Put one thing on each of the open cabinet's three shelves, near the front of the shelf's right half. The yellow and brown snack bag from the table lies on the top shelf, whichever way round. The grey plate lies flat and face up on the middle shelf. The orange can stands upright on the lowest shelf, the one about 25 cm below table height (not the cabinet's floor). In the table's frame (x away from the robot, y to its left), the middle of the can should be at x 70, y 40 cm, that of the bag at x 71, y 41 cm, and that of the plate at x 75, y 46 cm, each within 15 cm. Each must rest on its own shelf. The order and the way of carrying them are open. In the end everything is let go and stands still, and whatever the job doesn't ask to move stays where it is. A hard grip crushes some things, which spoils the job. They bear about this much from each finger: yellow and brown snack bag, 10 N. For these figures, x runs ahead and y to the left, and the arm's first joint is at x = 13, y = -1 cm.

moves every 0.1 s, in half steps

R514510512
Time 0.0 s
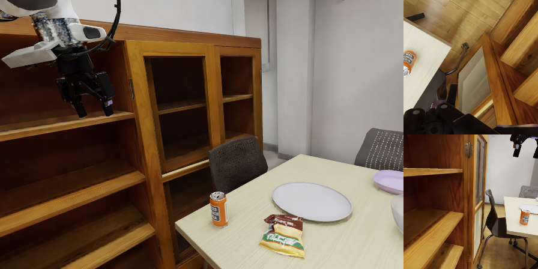C513 R429516378507597522406499533088e409444245

R529522523503500499500
R558544545505502498500
R586562561506502496500
R611584569507502495500
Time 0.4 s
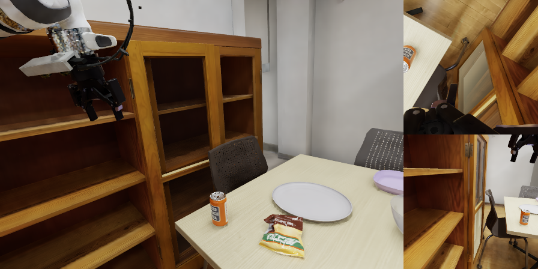C513 R435521384507597525406498534088e410442250

R623596571506502492500
R628604566506502492500
R627608559506504492500
R627612550508506493500
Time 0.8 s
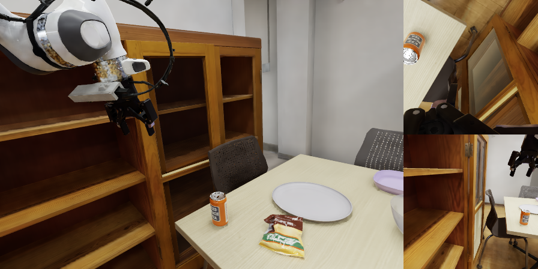C513 R452536394510595529407498538088e415438266

R625616540509506491500
R623620526509508491500
R623624514507510490500
R618626501507510490500
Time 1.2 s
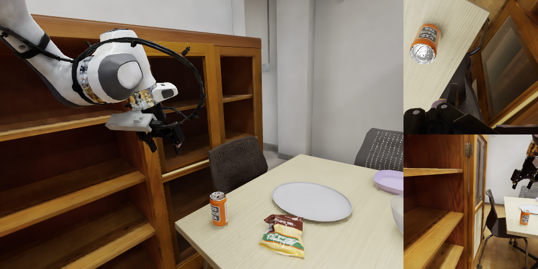C513 R469553398514593533410499543088e422437283

R615628493509512491500
R612630482509514491500
R608630471509514491500
R598624464509514491500
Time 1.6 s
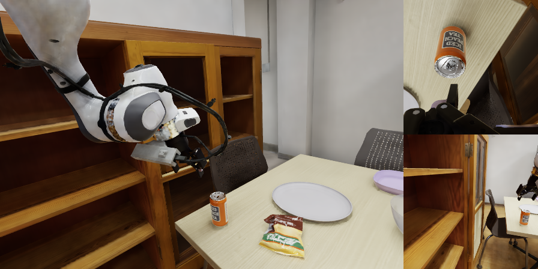C513 R484571395520591536414499551088e431440298

R589616460508514493500
R571592466505512494500
R555572471505508494500
R534540486503504495500
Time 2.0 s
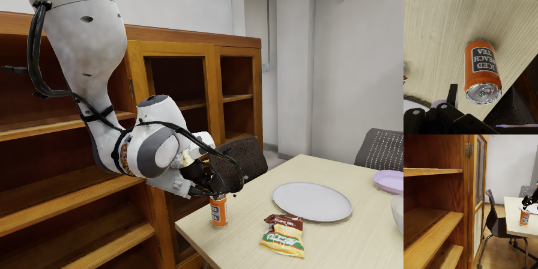C513 R494586390525590537418499557088e440445310

R522516496
R515500501
R514492503
R513492502
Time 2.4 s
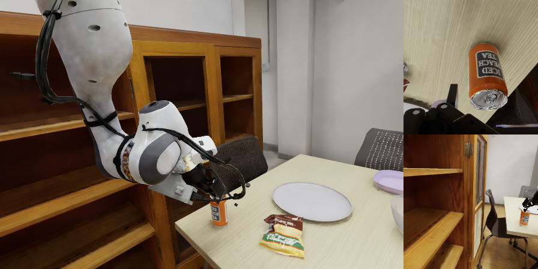C513 R495588389525589537418499558088e441447312

R511494501
R509494500
R506496501
hold
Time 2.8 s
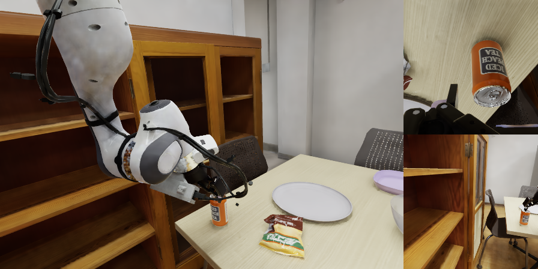C513 R496587389527589537418500557088e441447312

hold
hold
hold
hold
R508520511503500499500
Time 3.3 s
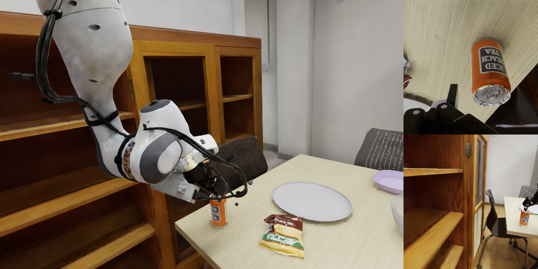C513 R496587390527589538418500557088e442447312

R517538524506498496500
R526566542510498494500
R535590555513498493500
R534590553509500496500
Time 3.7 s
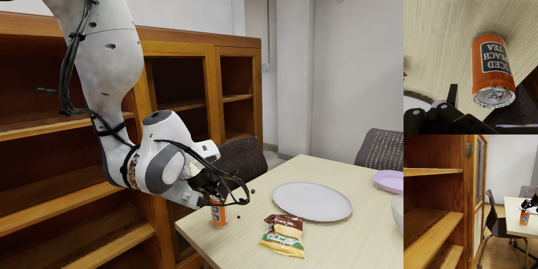C513 R499593394530586542418501557088e445452319

R530582548506500496500
R524564541
R520548537
R513532527
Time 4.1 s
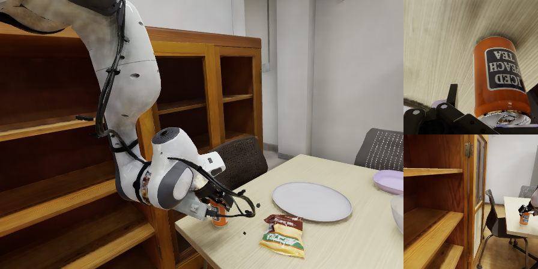C513 R502601398531585543417502556088e450460327

R506520519
R501512512503500504460
R498508508503502504460
R497506505503502504460
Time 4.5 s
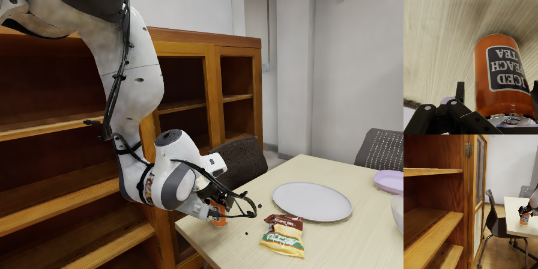C513 R504603400531585543417502556069e451462329

R496508504503502504460
R496508504503502504460
R497508501503502504460
R497508501501500503460
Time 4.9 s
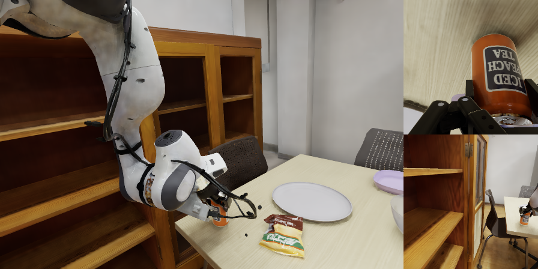C513 R504603400531584544418501557058e452462328

R497508501501500503460
R495508502
R495508502
R495508502
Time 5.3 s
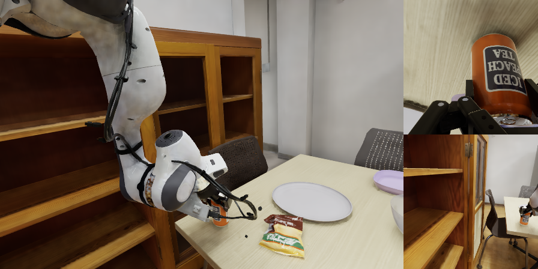C513 R504603400531584544418500557058e452463328

R496508500
R496508500
R495508497
R495508497
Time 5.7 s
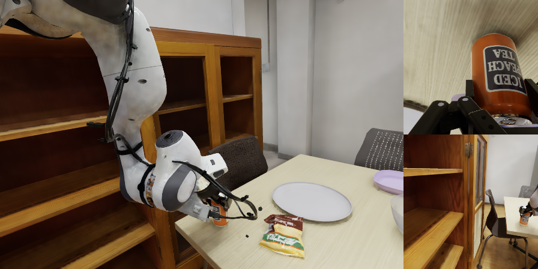C513 R504603401531584545418500557058e452462328

R495508497
R495508497
R495508497
R495508497
R495508497
R495508497
R495508497
R495508497
R495508497
R495508497
R494484499
R491462500
R465430512496494503490
R437396522495488502490
R395396539492478503490
R362406548492472503490
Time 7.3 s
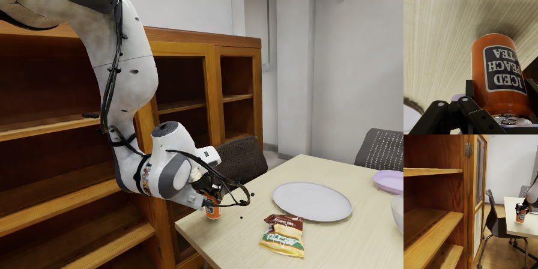C513 R496597407526585545414499552058e448459327

R337432544490468502490
R332454537490466502490
R333472526488466501490
R338478520488468501490
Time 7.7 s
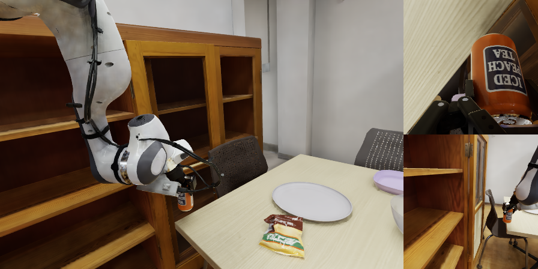C513 R470595416516588546406499535058e438455327

R340484507489468499490
R341486501489468499490
R340494489490468497490
R342498481490468497490
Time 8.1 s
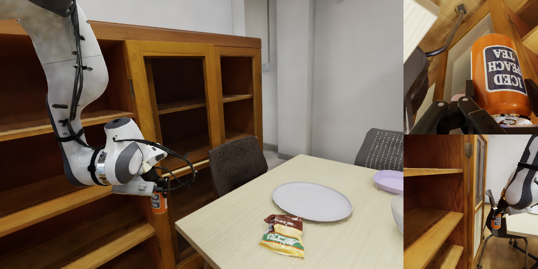C513 R444598419508590544402499519058e428455330

R344504476491468496490
R348508473491468496490
R350512474491468496490
R352512478493468496490
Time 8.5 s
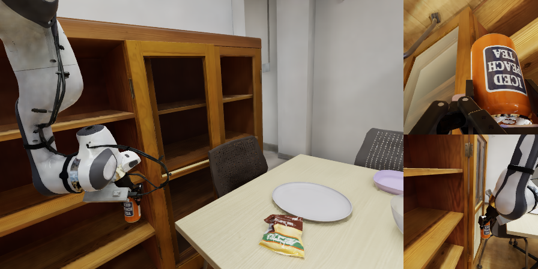C513 R418603416500591540400499503058e418457332

R353514480493468496490
R352514484494468495490
R357528496496470496490
R360542504496470496490
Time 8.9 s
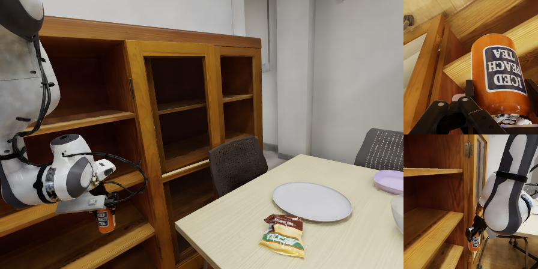C513 R394609413494593537401498487058e408461335

R394578519497476496490
R427610530500480496490
R464636545502486496490
R486650555506490496490
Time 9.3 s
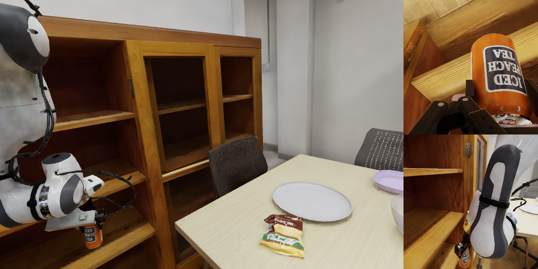C513 R381627413491594533402498479058e401474344

R493652568511490496490
R493648577514490498490
R489620589518492500490
R487592598520492501490
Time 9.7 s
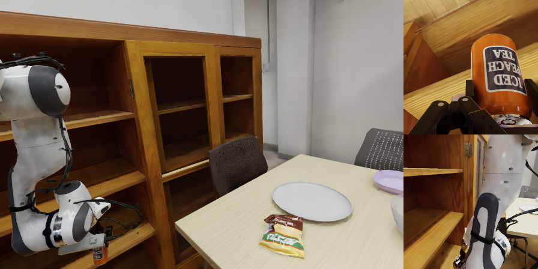C513 R379651418490593535403498477058e398496354

R481558609523492503490
R478534616526492502490
R477516623526492502490
R474506623528492503490
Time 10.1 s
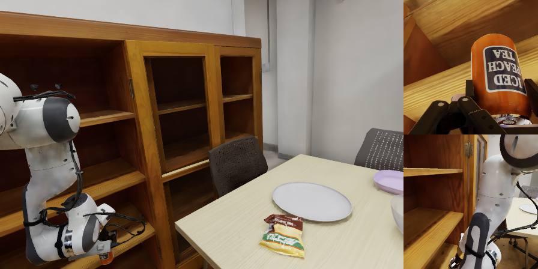C513 R377660431488590542403498477058e398512357

R474500623528494503490
R475500622528494503490
R481500600524494501490
R484502581521494499490
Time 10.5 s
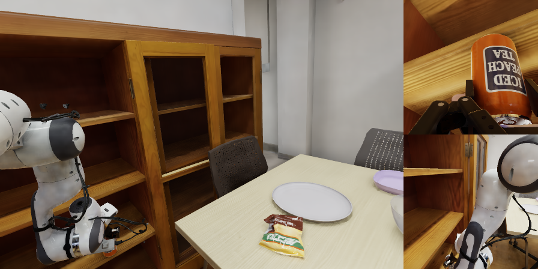C513 R374663442486586549403498477058e398522357

R490502560516494499490
R493506541511494496490
R498506526506492496490
R500500500500500500490
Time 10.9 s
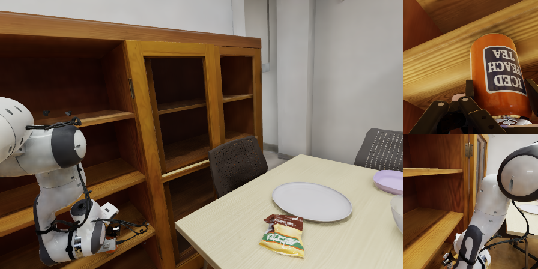C513 R373664447485583554403497477058e398526357

hold
R502500496
R500500496
R500500496
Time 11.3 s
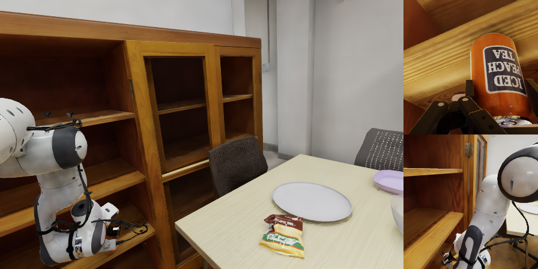C513 R373664447485582554403497477058e399527357

R500500496498498499530
R500500496498498499530
R500500496499498497530
R500494500499498497522
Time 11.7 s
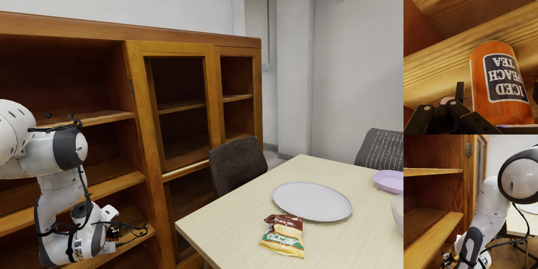C513 R373666446484583554403496478075e399528357

R501486507501498498513
R499482511
R499482511
R501484507
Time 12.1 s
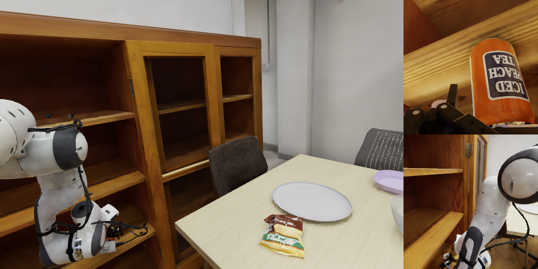C513 R372665446484583554403496478088e399528357

R501490503
R503496499
R503500495
R504504493
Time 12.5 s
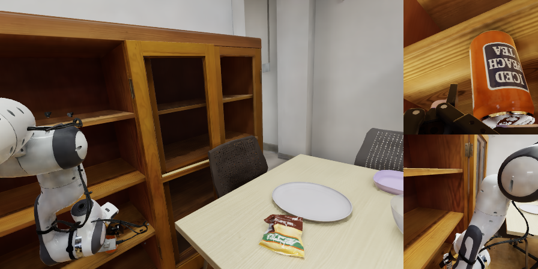C513 R372663448484582555403497477088e399527357

R504504493
R504502493
R503500495
hold
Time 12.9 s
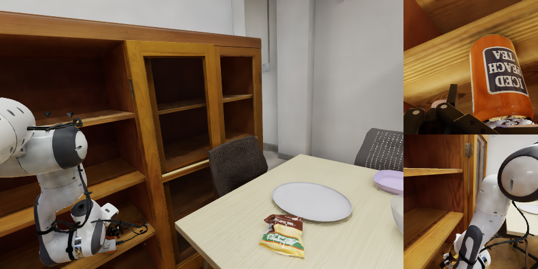C513 R372664447484583554403497477088e399527357

hold
R508488479496500498500
R513480460496498496500
R523462418490496493500
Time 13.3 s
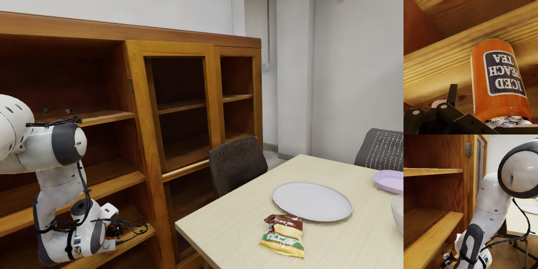C513 R374663444485584552403497476088e399523357

R530442385487496491500
R535408363485496490500
R538378351484496492500
R533338371486498493500
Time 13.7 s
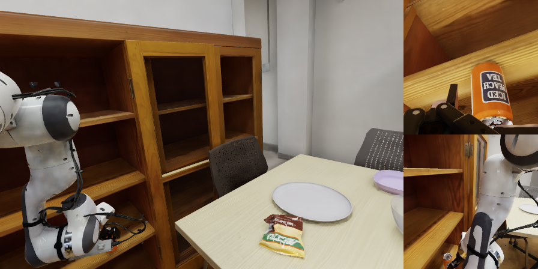C513 R378655427488589544403499474088e398506356

R528310395487502494500
R521290421489504495500
R518284433489506495500
R531288442489508495500
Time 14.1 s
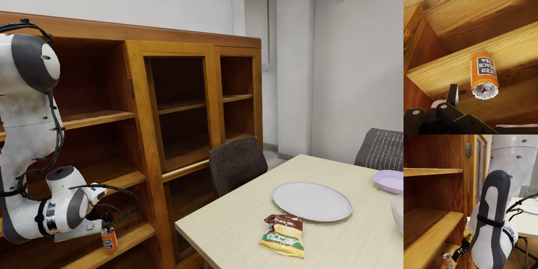C513 R381628416490591539403500474088e400478346

R546292449489510495500
R590324462492510494460
R627352474493510492460
R660388488496508491460
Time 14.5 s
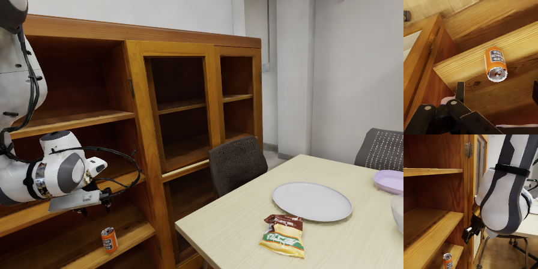C513 R394604410496594534402503479069e407456329

R678412502498506490460
R684426511501504489462
R683432518501504489472
R680436520501502489482
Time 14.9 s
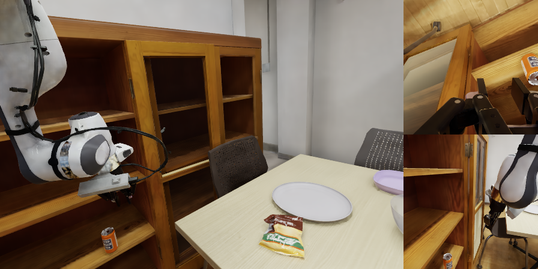C513 R423595408502595532402508483030e419448320

R679438522501500489493
R679442522502498487500
R681446523500496487500
R682454526500494487500
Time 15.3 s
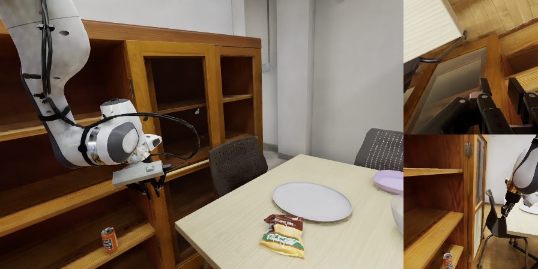C513 R448590405507595529402513484027e427445315

R685460528498494486500
R688468527496492485500
R691476526496490485500
R693486525494488486500
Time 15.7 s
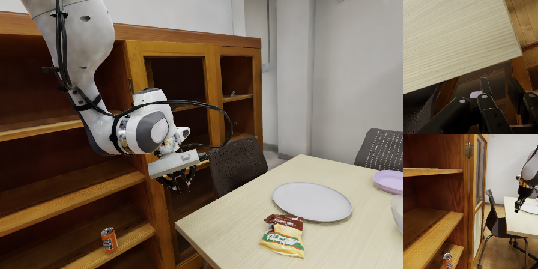C513 R478585401514596525404519480027e436445312

R700498524492488485500
R705508524493488483500
R707514525493486483500
R710518522491486482500
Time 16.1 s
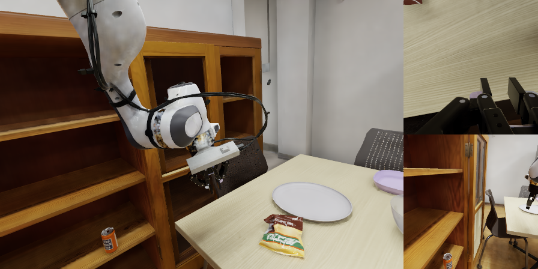C513 R505585397519596520406524474027e444448313

R715520522491486482500
R716524528491486482500
R719530531491486482500
R700550546491486482500
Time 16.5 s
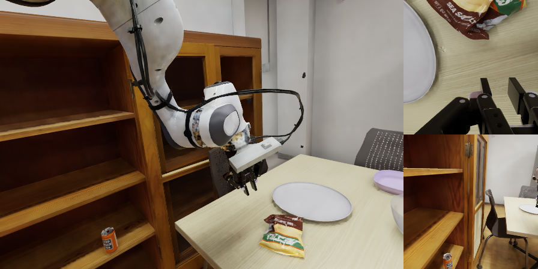C513 R533587393525596515410528467027e454455317

R683568562491488482500
R641574571495488484500
R609574577497490487500
R573554568500492491500
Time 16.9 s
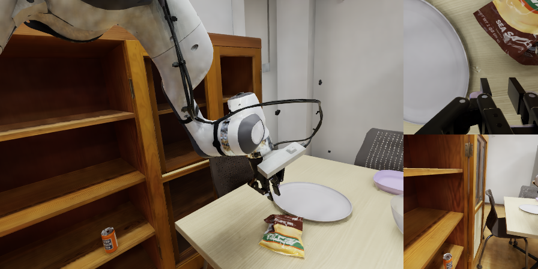C513 R549595396529595512413531462027e463466323

R555532556502496492500
R540512545502496492500
R534502539503498495500
R528500534503498495500
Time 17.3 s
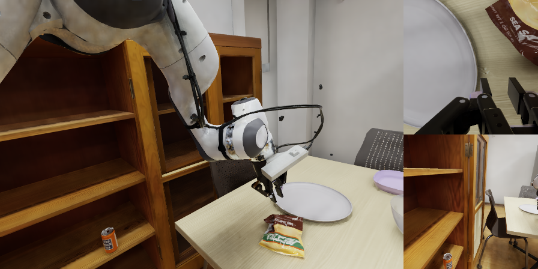C513 R552598398529595512414532461027e466470326

R525502535503498495500
R522504531503498495500
R518504527
R513500522
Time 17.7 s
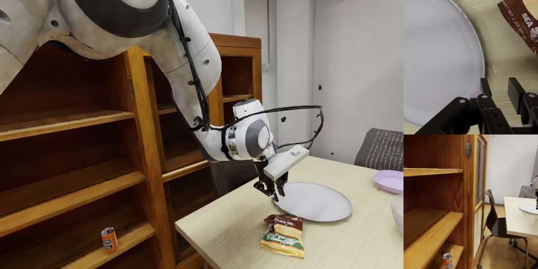C513 R555599401531594512415533460027e467473327

R508496515
R503494508
R499494502
R496496498
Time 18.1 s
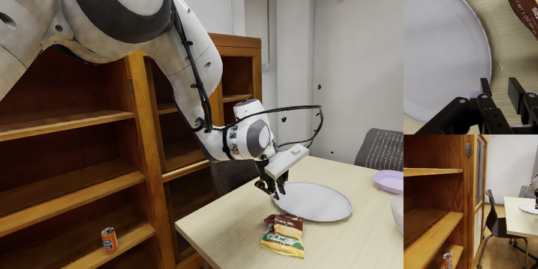C513 R556598403532594513415534460027e467474328

R496496496
R496498496
R496498496
R496498496
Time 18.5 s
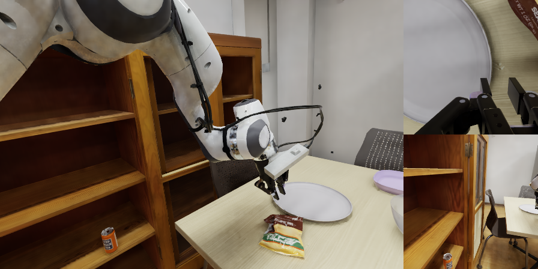C513 R556598403532594513415534461027e467474328

R496498496
R496498496
R496498496
R496498496
R496496496
R496496498
R498494499
R498494499
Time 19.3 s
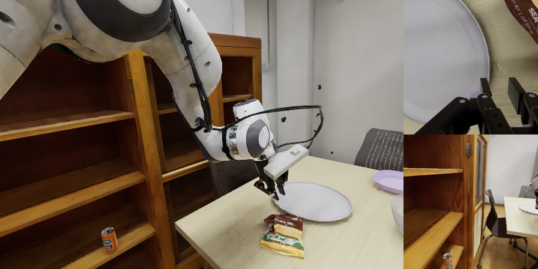C513 R555598403531594513415534461027e467474327

R507518504
R514540507
R522562513
R533582519
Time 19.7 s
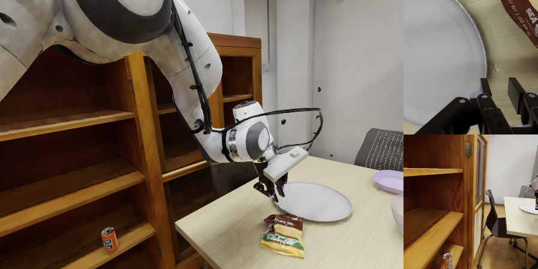C513 R555601402531594513415533460027e467475328

R538578521
R542570523
R540556522
R538548521
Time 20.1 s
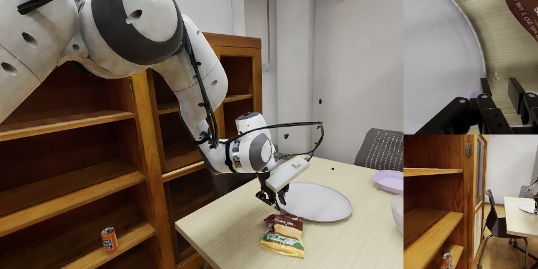C513 R556609403531594512415533460027e470481330

R537544521
R535544520
R531536518
R528530516
